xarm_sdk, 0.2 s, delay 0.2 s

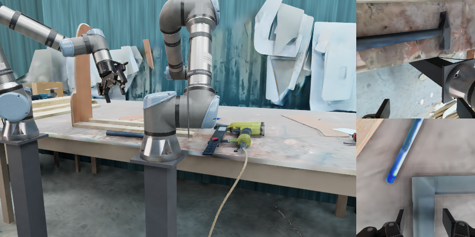R 617 -322 25, 0 0 -100, -36 -93 0, 55. L 125 -89 190, -16 -42 -89, -5 -90 43, 88. Camera -825 -745 328, 91 35 -20, 36 -93 0
right.set_servo_cartesian([617.0, -322.5, 25.4, -180.0, 0.1, -21.3])
right.set_gripper_position(538)
left.set_servo_cartesian([125.2, -89.1, 189.7, 154.0, 7.1, -6.4])
left.set_gripper_position(850)

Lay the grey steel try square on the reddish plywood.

right.set_servo_cartesian([616.1, -322.8, 17.2, -180.0, 0.1, -21.0])
right.set_gripper_position(151)
left.set_servo_cartesian([125.2, -89.1, 189.7, 154.1, 7.2, -6.4])
